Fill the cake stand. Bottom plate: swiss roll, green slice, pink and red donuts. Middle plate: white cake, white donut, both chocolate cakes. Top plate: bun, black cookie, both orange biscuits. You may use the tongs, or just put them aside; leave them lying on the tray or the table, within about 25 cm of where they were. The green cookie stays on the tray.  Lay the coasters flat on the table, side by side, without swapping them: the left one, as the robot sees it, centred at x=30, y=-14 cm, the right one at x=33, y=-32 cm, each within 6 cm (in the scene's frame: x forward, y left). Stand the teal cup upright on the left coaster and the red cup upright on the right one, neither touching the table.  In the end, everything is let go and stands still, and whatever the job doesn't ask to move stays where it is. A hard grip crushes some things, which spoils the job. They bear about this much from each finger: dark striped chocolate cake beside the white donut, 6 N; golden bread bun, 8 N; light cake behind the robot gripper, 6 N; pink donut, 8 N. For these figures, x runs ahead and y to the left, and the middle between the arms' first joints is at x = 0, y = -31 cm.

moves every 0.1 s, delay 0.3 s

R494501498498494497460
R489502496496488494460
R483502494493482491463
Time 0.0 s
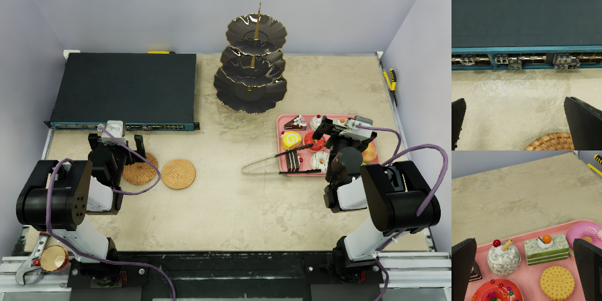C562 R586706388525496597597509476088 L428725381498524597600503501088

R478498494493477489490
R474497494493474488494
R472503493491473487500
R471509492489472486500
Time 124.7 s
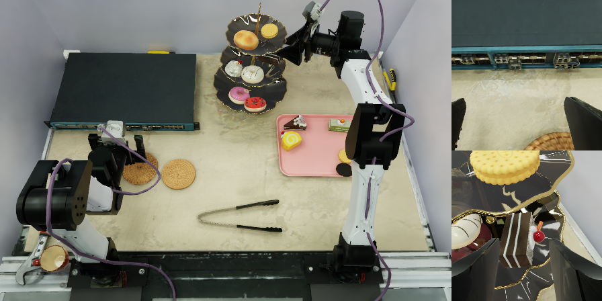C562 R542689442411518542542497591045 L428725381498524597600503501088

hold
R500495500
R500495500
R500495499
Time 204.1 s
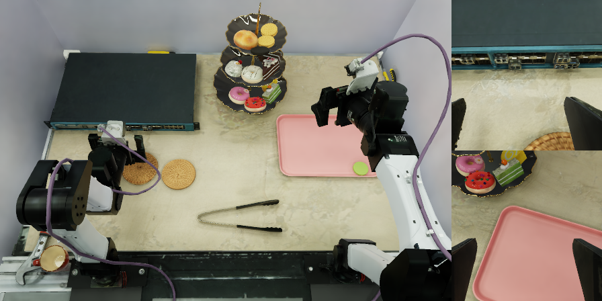C562 R569679384470540587595503531087 L428725381498524597600503501088

R519501491500517498500
R518502492500515498500
R517502493500515498500
R517500492500514498500
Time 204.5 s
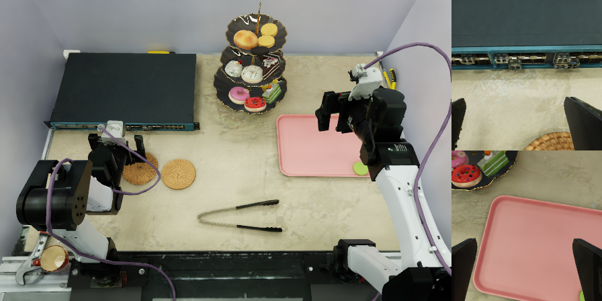C562 R572679379482543588598502519087 L428725381498524597600503501088

R515499494501513498500
R514499496501511498500
R513499499502509498500
R512499501502507498500
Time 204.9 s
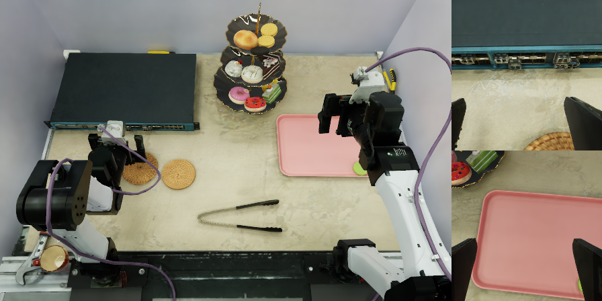C562 R574680376490545589599502511087 L428725381498524597600503501088

R511498501503507499500
R510498501503506499500
R509498502503505499500
R506495503503504499500
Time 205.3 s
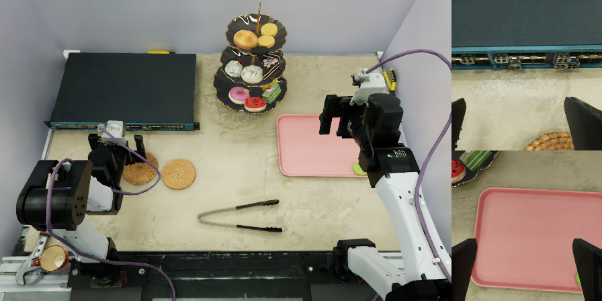C562 R575680375493546588600501507087 L428725381498524597600503501088

R504495504503502500500
R502495504
R500496503
R499498502
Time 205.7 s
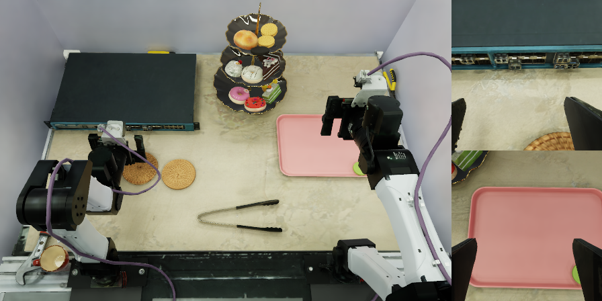C562 R577680375497546589600500503087 L428725381498524597600503501088

hold
hold
hold
hold
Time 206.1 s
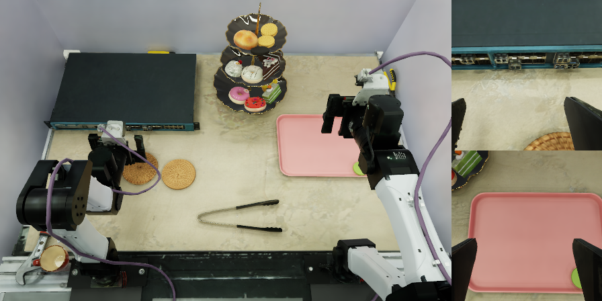C562 R577679376498544590600500502087 L428725381498524597600503501088

L500489500
L501478499499499499500
L504471498497495498500
L506468498496492496500
L509483495490487493500
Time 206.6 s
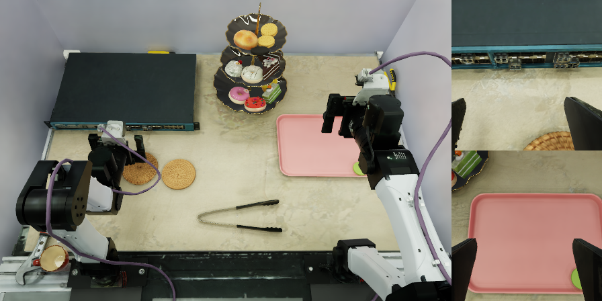C562 R577679376498544590600500502087 L428725381498524597600503501088

L509501489484482490500
L508512485480478489500
L506514483480475488500
L504511482481473488500
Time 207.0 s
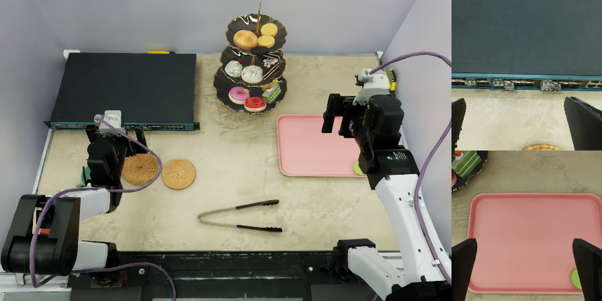C562 R577679376498544590600500502087 L431712381495522597600499505088

L502508481482471489500
L502506480483471489500
L501505479483472490500
L501507478483472491500
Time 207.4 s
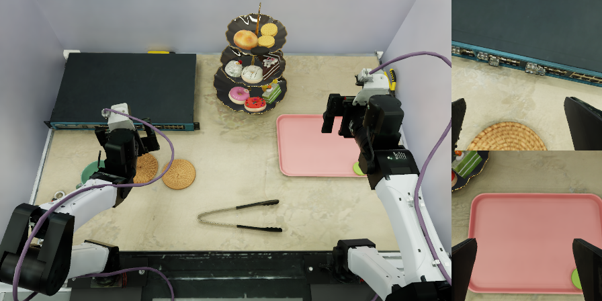C562 R577679376498544590600500502087 L437713379484537592598491520088

L501511477482473492500
L502513475481473492500
L502512474481473493500
L502509474481473493500
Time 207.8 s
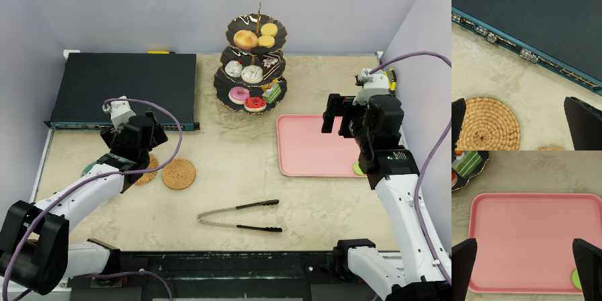C562 R577679376498544590600500503087 L442711376470552580588482544088

L503507473482473493500
L502506471481473494500
L503506469481474494500
L505505469481474493500
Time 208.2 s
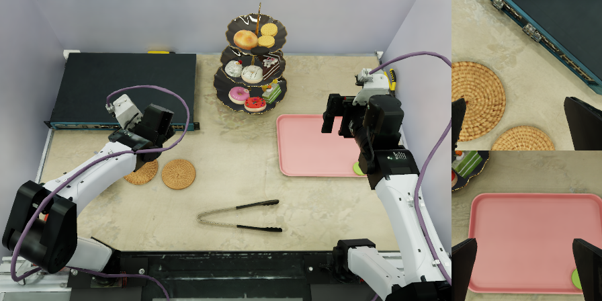C562 R577679376498544590600500503087 L447712374462567564574480564088

L507505467480475492500
L508504467480475492500
L509503467479476492500
L509506466479477492500
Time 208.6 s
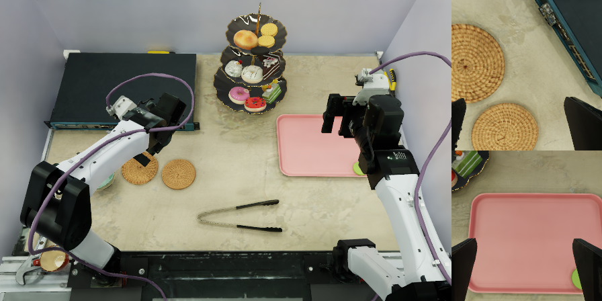C562 R577679376498544590600500503087 L451712371457578545555482582088

L508509467480479493500
L504509469483483496500
L500509474486488499500
L497509479489492501500
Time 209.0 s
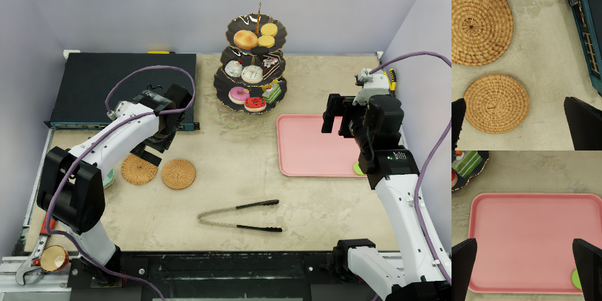C562 R577679376498544590600500503087 L455712368460587529536486592088

L495509483491495502500
L495510485492497503500
L494512485492498503500
L493513485492498504500
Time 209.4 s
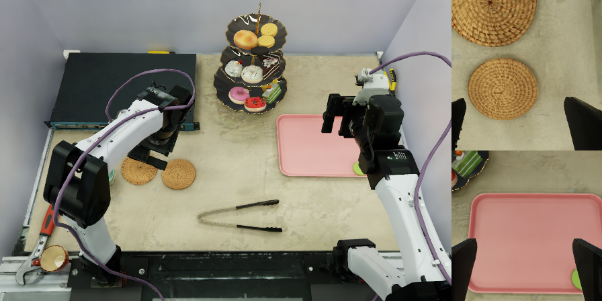C562 R577679376498544590600500503087 L458715364463592515523493597088

L493512485492498504500
L492511485492499504500
L492510486493499504500
L492509486493499504500
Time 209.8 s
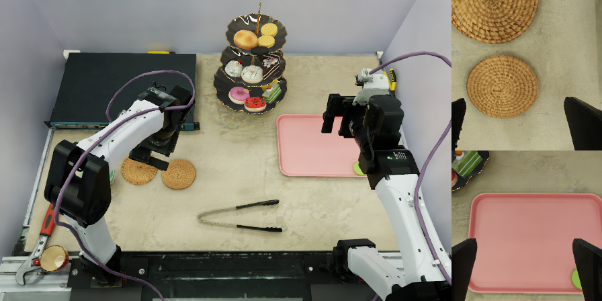C562 R577679376498544590600500503087 L459716364464592514521493597088

L492508486493499504500
L492508486493499505500
L492507486493499504500
L493505487494500504500
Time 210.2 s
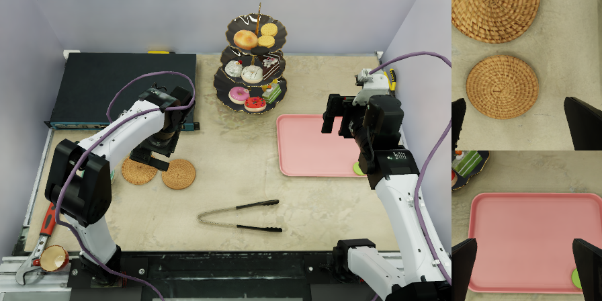C562 R577679376498544590600500503087 L459717364464592514521494598088

L494502491496500503500
L496499495
L498499498
hold
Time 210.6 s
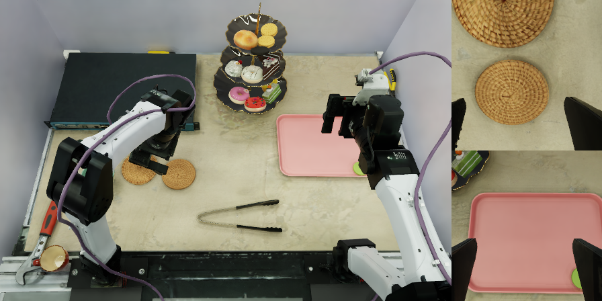C562 R577679376498544590600500503087 L458719361462592509520499598088

hold
hold
hold
hold
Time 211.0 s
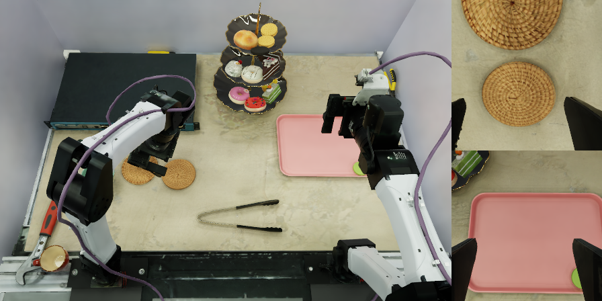C562 R577679376498544590600500503087 L457719360461592507520501598088

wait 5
L498510502
L497522503500502500500
L497534504
L500540507
L502535509503502498500
L503529511504501498500
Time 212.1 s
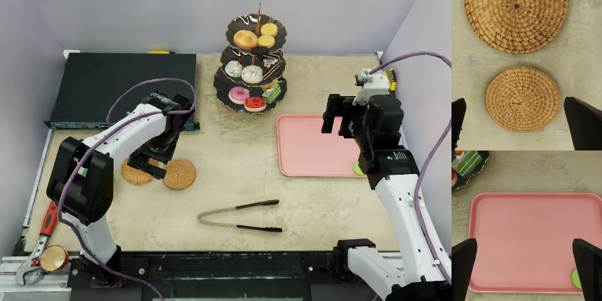C562 R577679376498544590600500503087 L456722358460591506520502598088

L503519512504501498500
L503515512504501498500
L505510508503501499500
L507507505
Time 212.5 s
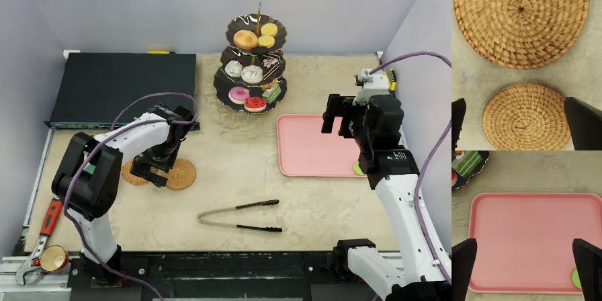C562 R577679376498544590600500503087 L456732358460591506521503598088

L514504505501502499500
L519503504
L528501508501505499500
L534498513502507498500
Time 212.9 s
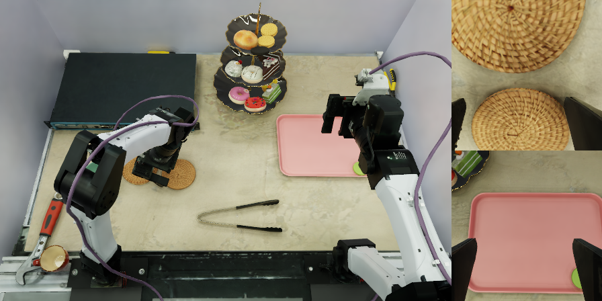C562 R577679376498544590600500503087 L456735359460591507521502598088

L538498514502509497500
L538498513501509498500
L538497512500509498500
L538497512500510498500
